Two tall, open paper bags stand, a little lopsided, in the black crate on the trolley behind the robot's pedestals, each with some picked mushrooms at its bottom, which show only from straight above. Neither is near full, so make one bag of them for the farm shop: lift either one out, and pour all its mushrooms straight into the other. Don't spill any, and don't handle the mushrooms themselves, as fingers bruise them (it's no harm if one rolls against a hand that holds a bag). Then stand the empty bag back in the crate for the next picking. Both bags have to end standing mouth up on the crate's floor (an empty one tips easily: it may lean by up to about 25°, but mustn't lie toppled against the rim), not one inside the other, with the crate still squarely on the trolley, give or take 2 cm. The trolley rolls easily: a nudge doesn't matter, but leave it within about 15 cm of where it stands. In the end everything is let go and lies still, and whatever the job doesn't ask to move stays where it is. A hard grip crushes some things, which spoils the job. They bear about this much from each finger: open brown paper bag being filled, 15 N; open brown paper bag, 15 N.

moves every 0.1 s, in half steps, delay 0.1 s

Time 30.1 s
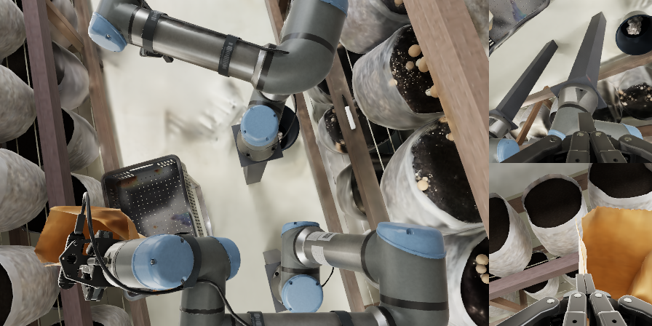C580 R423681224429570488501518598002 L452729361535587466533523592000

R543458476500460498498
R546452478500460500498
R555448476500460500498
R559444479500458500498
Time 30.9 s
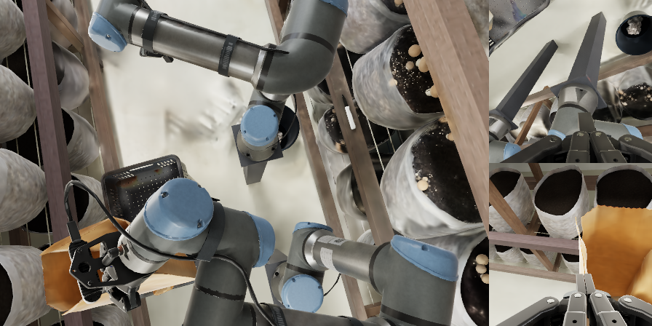C580 R443662216445570455453518586002 L452729361535587466533523592000

R556442489500482500498
R524474496500492500498
hold
hold
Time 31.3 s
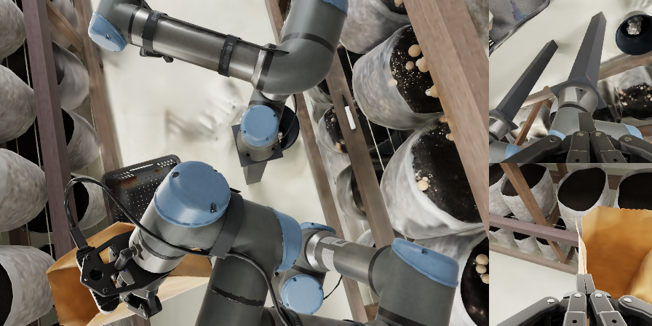C580 R452653214450570449443518580002 L452729361535587466533523592000

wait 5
L490498491498496501500
L462494462487488501500
L422488415475474502500
L386484361461462501500
L365480311451454500500
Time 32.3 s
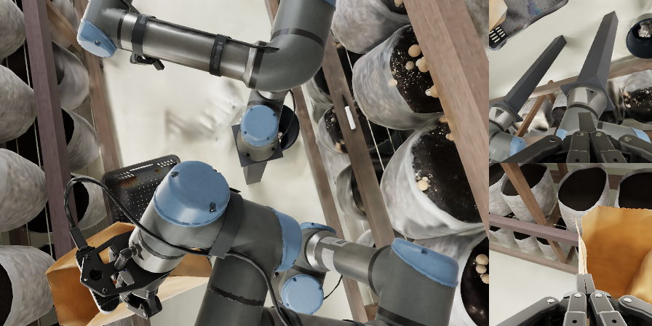C580 R452652214450570449443518580002 L443728351538584461523532592000

L356476263441450498500
L364476222435448496500
L416484311458466496500
L431488292458466494500
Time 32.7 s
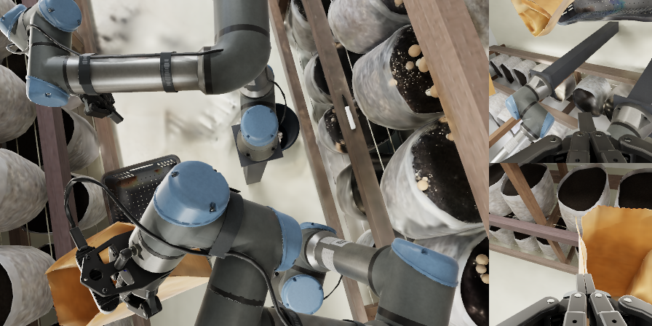C580 R452652214450570449443518580002 L419724309553567447498563578000

L440490247452466493500
L451494272458470494500
L475498274461474492500
L494504247459474490500
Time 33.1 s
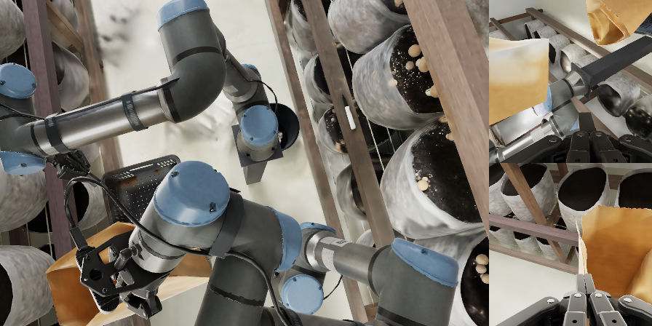C580 R452652214450570449443518580002 L409723270566550443488581557000

L495504276463478491500
L515510296469484490500
L529514295471484491500
L546520244466482488500
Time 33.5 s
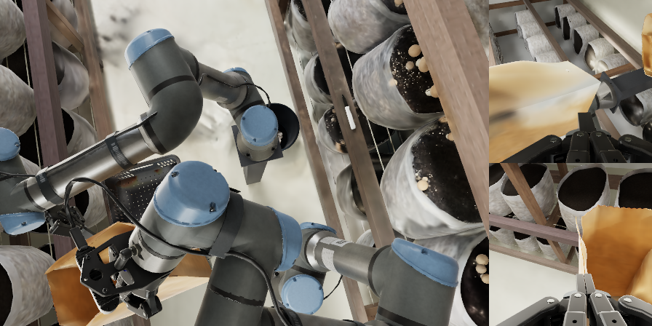C580 R452652214450570449443518580002 L410724230575533444486592536000

L545520309476488490500
L532514384485494494500
L516508450492496498500
L503502488
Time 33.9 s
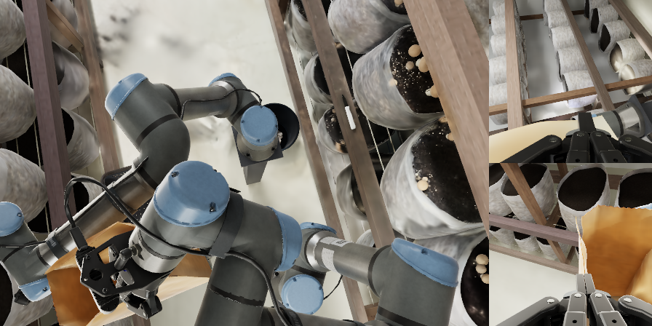C580 R452652214450570449443518580002 L417727198581521445489597521000

hold
hold
hold
hold
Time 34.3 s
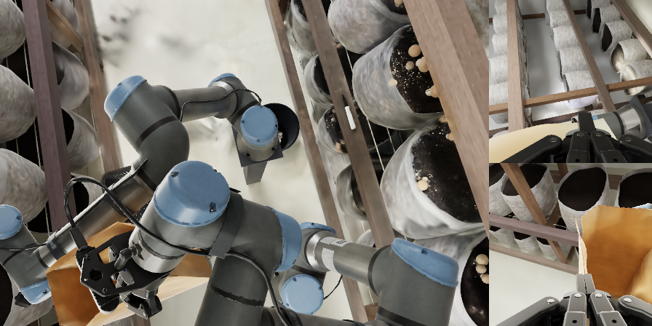C580 R452652214450570449443518580002 L417727197581520446489597521000

R492504500503498497498 L507510504503500497500
R482506498504496493498 L514518510504500493500
R476508496507496489498 L521524515507500489500
R476508496507496487498 L521518515505502489500
R478508497507496487498 L521518515505502489500
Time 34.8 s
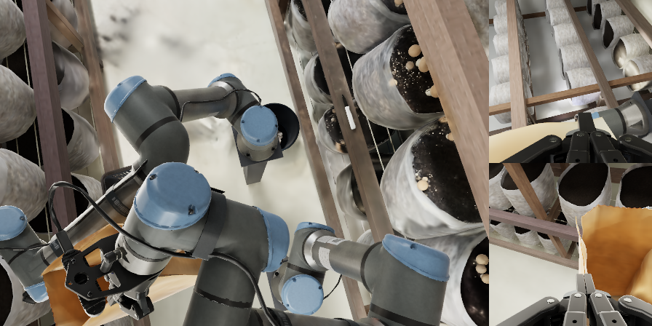C580 R449653214455574450442518580002 L419730198582518446494597523000

R482508498504496491498 L518514513504502493500
R482508498504496491498 L517512514504500493500
R480508497507496489498 L517512514506500491500
R476510496507496487498 L520514517507500489500
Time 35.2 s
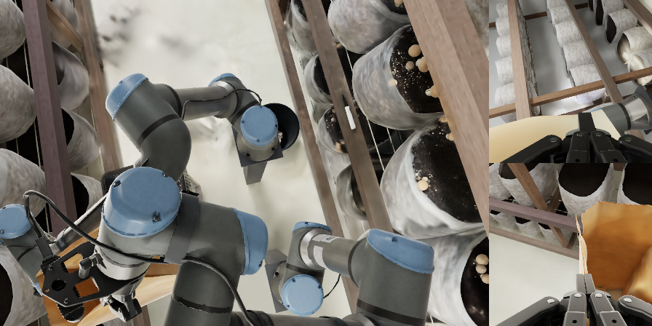C580 R446655213461578452442520579002 L423733201583515446500596526000

R478510497507496489498 L520518517507500489500
R478510497507496489498 L522516520505502489500
R484508498506496491498 L515510516504502493500
R484510498506496491498 L515510516504502493500
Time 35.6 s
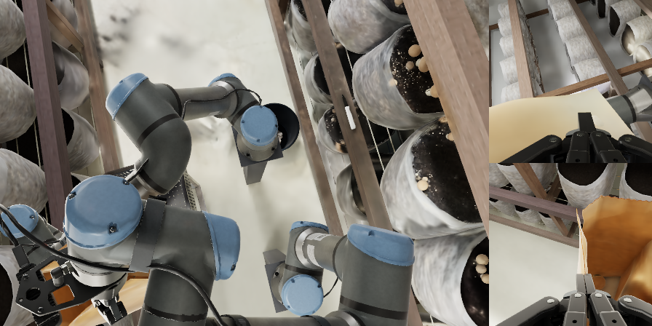C580 R442656212468583454441520578002 L426737204584511447506595530000

R484512498507496489498 L514510518506500493500
R481514495507494487498 L521512524507500489500
R480514497507494487498 L521512524507500489500
R480514497507496489498 L519512523507500489500
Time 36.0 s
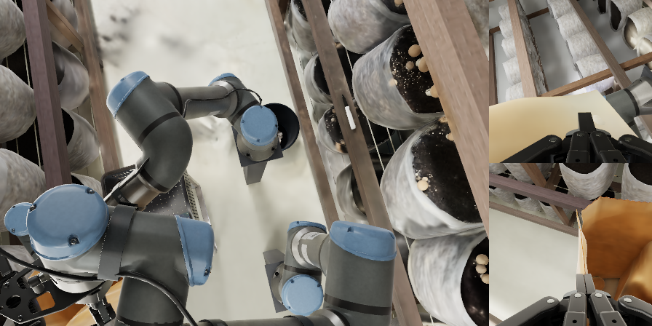C580 R439658212475587457440521577002 L429739207584509447512593534000

R484510498506498493498 L514510518504500493500
R486514497506498491498 L514510518506500493500
R488516497509496490498 L516512518506500493500
R486520497509494488498 L518516521507500489500
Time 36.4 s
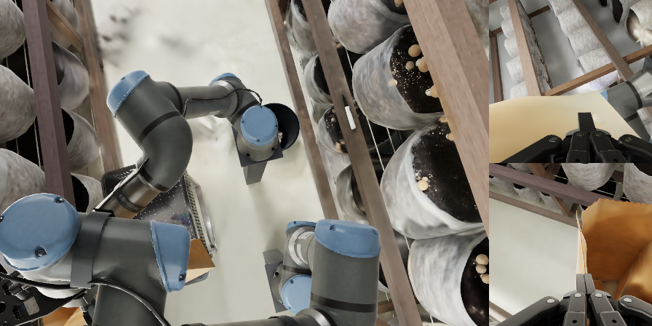C580 R436661212481589460440522577002 L432742210585506447517591537000

R486520499509494490498 L517516523507502489500
R486520499507496489498 L515518522507502489500
R490514500506498491498 L512514517506502491500
R494516499506498491498 L513510515504500493500
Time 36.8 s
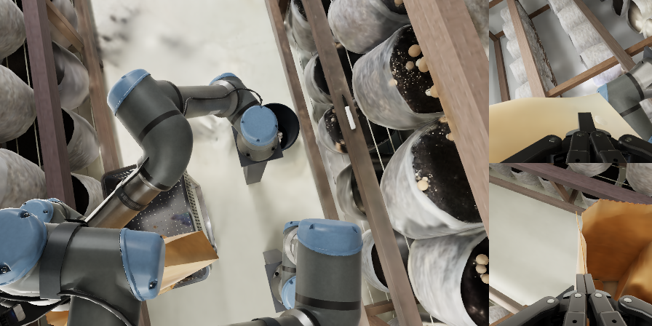C580 R434664211488592464439522576002 L436745214585503447523588541000

R496518499506496491498 L517514516506500493500
R494522499506496491498 L520520521506500491500
R494522499506496491498 L520518521506500491500
R494522499508496492498 L518514521504500491500
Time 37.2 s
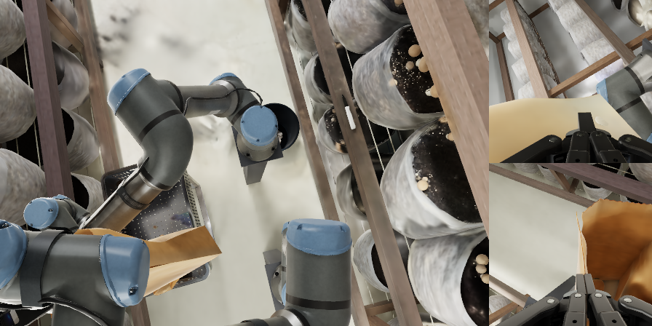C580 R433667211494594467439522576002 L439748217585500447527586544000

R496522499508496492498 L518518521506500491500
R496518501506498493498 L516514518506500493500
R498520501506498493498 L518516519506500493500
R500524500506498491498 L519512517504500493500
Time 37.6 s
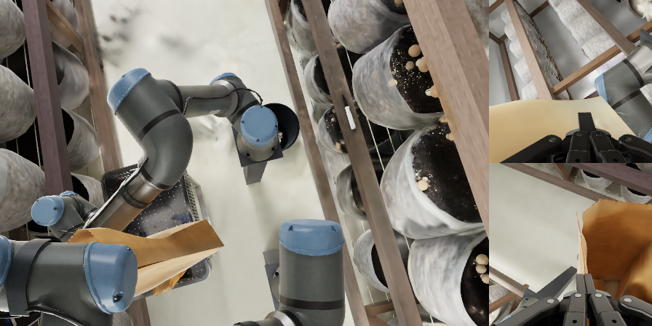C580 R432670211499596471438522575002 L442751220585498447531582547000

R502524500506496491498 L520514519504500491500
R502526500506498491498 L520514521504500491500
R502526500506496491498 L520518521504500491500
R502526500506498491498 L520518521504500493500
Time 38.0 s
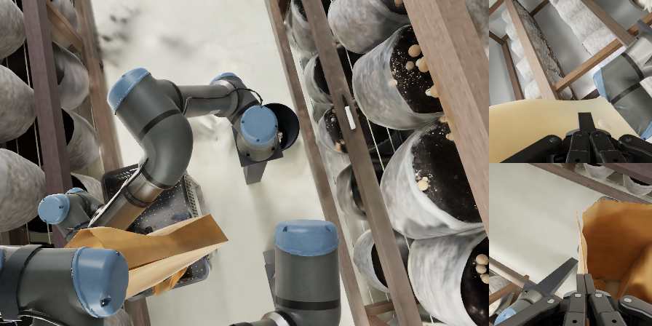C580 R432675211504597475438522575002 L446753223585495447535579549000

R502524500506496493498 L520518519504500493500
R500518500505498495498 L515512514503500495500
R502518500505498495498 L515510516503500495500
R504518501505498495498 L517512516504500493500
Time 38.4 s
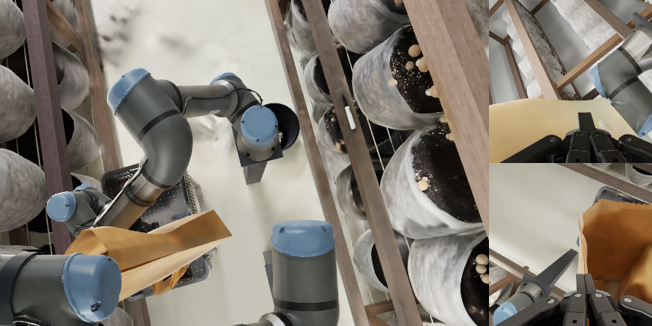C580 R433678211508597478438522575002 L449756226585492447539577551000

R506526501506496493498 L521516522504500491500
R508524502506496493498 L521514522504500493500
R507524504506496493498 L521516522504500493500
R508524502506498493498 L520516521504500493500
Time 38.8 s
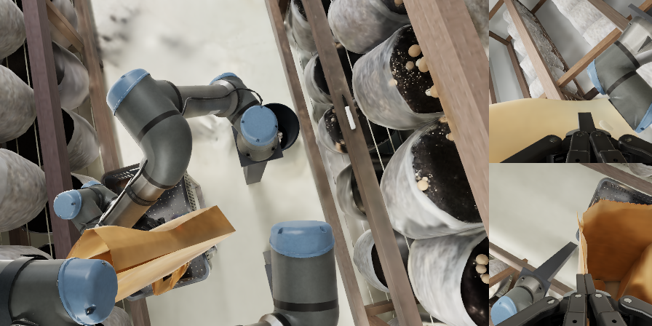C580 R433682211513597481437523574002 L452759229584490447542573553000

R506524501506498493498 L520514521504500493500
R506516501505498495498 L515510516503500495500
R506516501505496495498 L515510516503502495500
R508520502505496495498 L517510516504502493500
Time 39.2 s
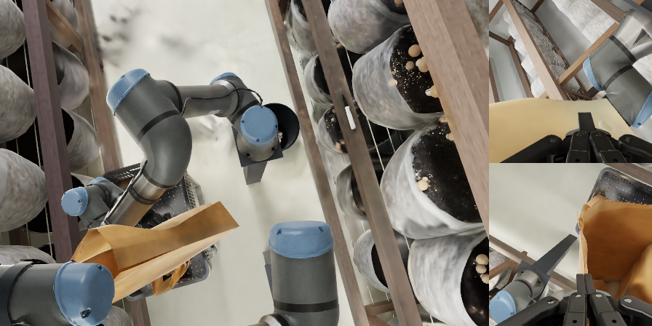C580 R434686212517597485437522574002 L456761233584487447545570555000

R510526502506496493498 L520514521504500491500
R509524504505498495498 L520514521504500491500
R507524504505496495498 L520516521504500493500
R509524504505496495498 L521516522504500493500
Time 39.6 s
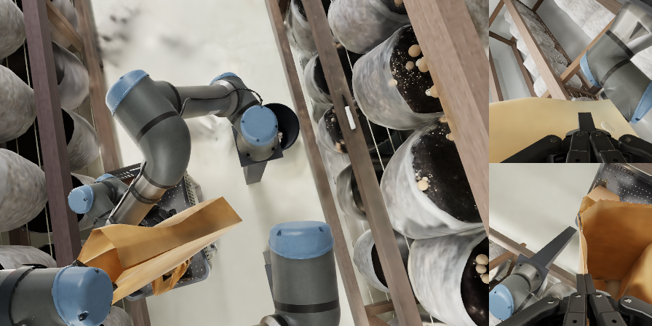C580 R436690212521597488436523574002 L459764236583485447549566557000

R510524502508496494498 L520516521502500492500
R508516502505498495498 L514510518501500494500
R506518501505498495498 L514510518501500494500
R509520504505496495498 L516510518504500493500
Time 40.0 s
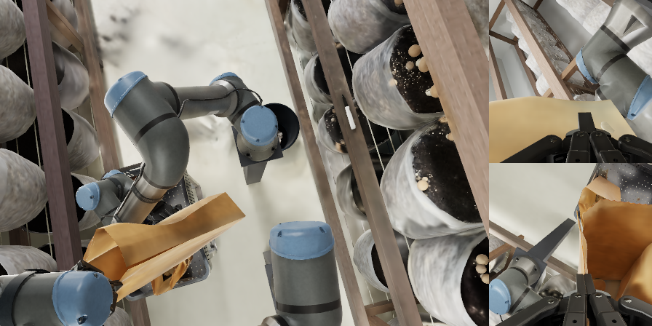C580 R437694213524597492435522573002 L462766239582482446551563558000

R511528505505496495498 L519512523504500491500
R511524505505496495498 L519514523504500491500
R509524504505496495498 L519514525504500493500
R509524504508494494498 L519514523502500492500
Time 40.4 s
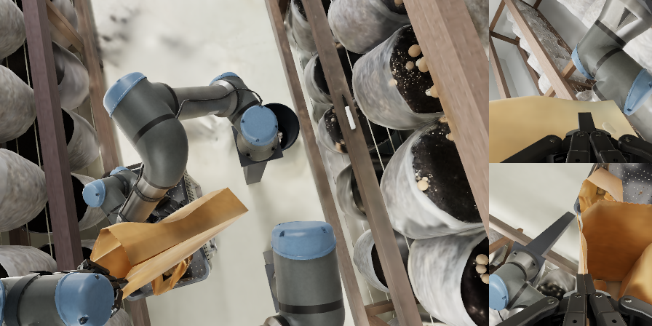C580 R439699213527596495435522572002 L466768243582479446554559559000

R511526505508496494498 L519514525504500493500
R508518502505496497498 L513510515501500494500
R509518504505498497498 L512510517503500495500
R509520504505496497498 L514510520502500492500
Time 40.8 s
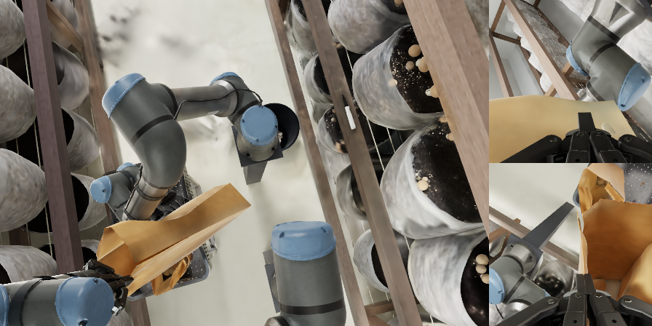C580 R440703214531595500434522572002 L469771246581477446557556560000

R511526505505496495498 L518512527504500491500
R511526505505494495498 L518512527502502490500
R511526505507494496498 L519512525504502491500
R513526505508494494498 L519514525504500491500
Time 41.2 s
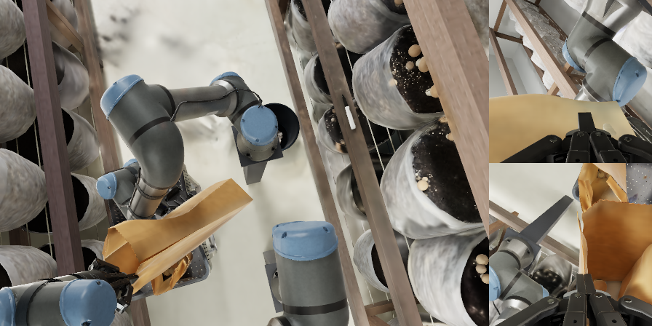C580 R442707215533594504432521570002 L472773251579473445560552561000

R513526505507496496498 L517512525504500491500
R509518504505496497498 L512508519
R509520504505496497498 L512508519501500494500
R509522504505496495498 L513510522503500495500
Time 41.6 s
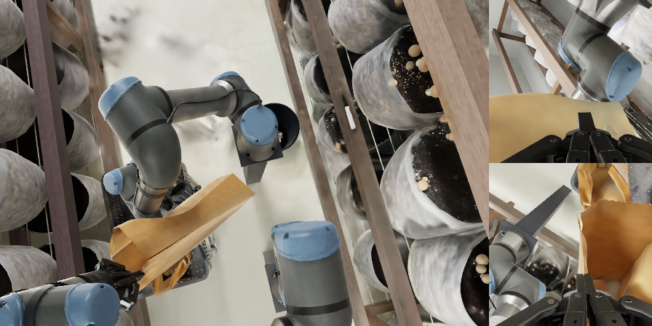C580 R444711216536593508431521569002 L475775254578471444562548562000

R513528505508494494498 L516512527504500491500
R513528505507494496498 L516512527504500491500
R513528505507494496498 L516512527504500491500
R513528507507496496498 L516512529504500491500
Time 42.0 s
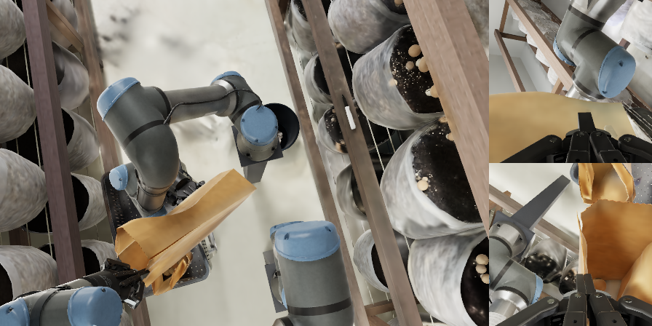C580 R446716217539591513429520568002 L477777259576468444564543563000

R513526505507494496498 L516512529504500491500
R509518504505496497498 L510508519503500495500
R510520502505496497498 L510508519503500495500
R509524504507496496498 L511508521504500493500
